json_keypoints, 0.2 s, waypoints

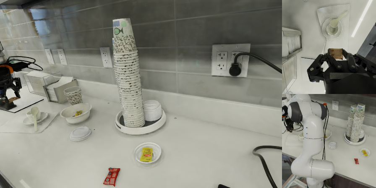R 360 537 132, 2 1 -100, -92 -40 -2, 57. Camera 215 -515 423, 67 64 -39, 65 -75 -11
{"arm": {"points": [357.4, 536.0, 252.1, 395.3, 552.1, 132.9, 324.2, 521.5, 131.3]}}

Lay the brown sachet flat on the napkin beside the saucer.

{"arm": {"points": [368.5, 550.7, 182.1, 385.5, 557.1, 62.0, 350.1, 543.7, 62.2]}}
